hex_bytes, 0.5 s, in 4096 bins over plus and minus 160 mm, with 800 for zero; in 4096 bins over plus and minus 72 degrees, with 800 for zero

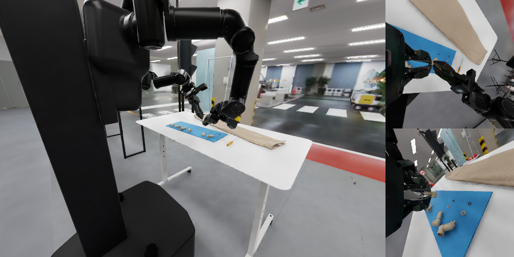R 78 275 928, -35 48 81, -46 66 -59, 15. L 59 255 949, 36 76 -54, -50 -33 -80, 7. Camera 361, 0 33 94, 100 0 0

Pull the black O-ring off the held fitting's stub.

8047F580B800800800FFF80180679B800800800F1C
